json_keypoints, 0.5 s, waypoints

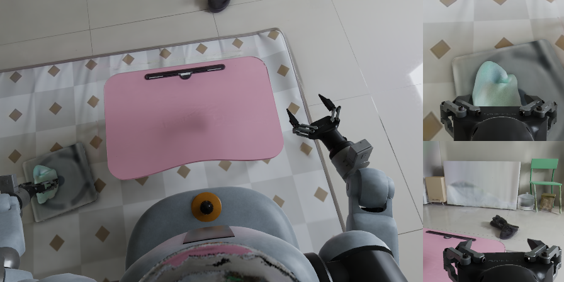R 423 -318 194, 93 27 -25, 29 -96 3, 102. L 412 609 -212, 47 -1 -88, -2 -100 0, 102. Camera 83 -4 1015, 30 -5 -95, -15 -99 0
{"right": {"points": [311.0, -350.6, 224.4, 405.1, -259.9, 192.4, 439.9, -376.6, 195.7]}, "left": {"points": [354.9, 610.5, -105.8, 410.4, 548.6, -211.6, 412.7, 670.4, -211.5]}}

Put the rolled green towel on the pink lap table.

{"left": {"points": [361.6, 610.8, -118.1, 417.1, 550.8, -224.1, 419.1, 669.4, -223.8]}}
